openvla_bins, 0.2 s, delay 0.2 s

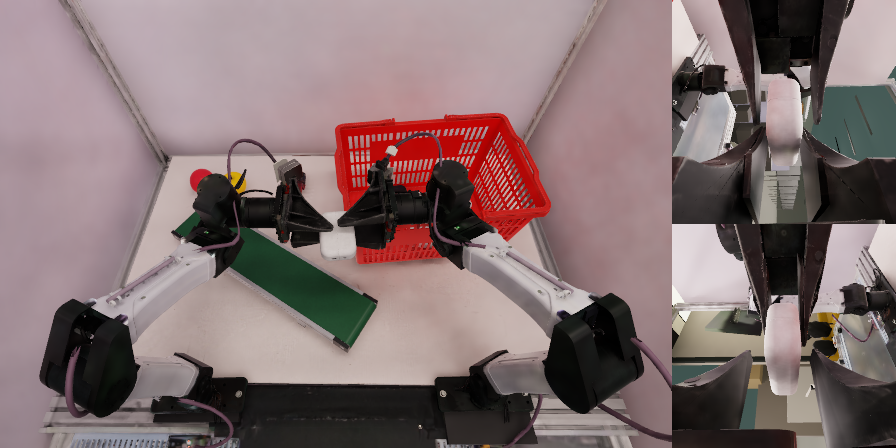R 15 9 637, -100 6 -1, 3 56 83, 55. L -17 4 644, 100 -3 -2, -4 -56 -83, 27. Camera 872, -2 -56 -83

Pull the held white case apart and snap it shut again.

127 128 128 127 128 127 37 128 128 127 129 128 128 0
